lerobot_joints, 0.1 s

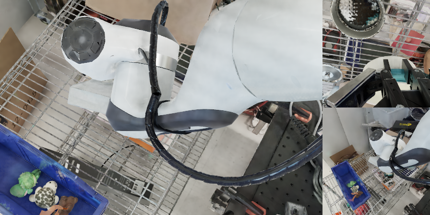R joints 30 46 -23 -97 -11 144 94, 696 53 112, 15 -36 -92, 95 32 3, 25. Camera 378 373 866, 23 -35 -91, -83 -55 0
{"j1.pos": 30.1, "j2.pos": 46.3, "j3.pos": -23.2, "j4.pos": -97.3, "j5.pos": -10.8, "j6.pos": 143.8, "j7.pos": 94.2, "grip.pos": 29}

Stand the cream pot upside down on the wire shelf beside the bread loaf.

{"j1.pos": 13.7, "j2.pos": 43.5, "j3.pos": -9.0, "j4.pos": -84.7, "j5.pos": 9.6, "j6.pos": 128.1, "j7.pos": 81.4, "grip.pos": 0}
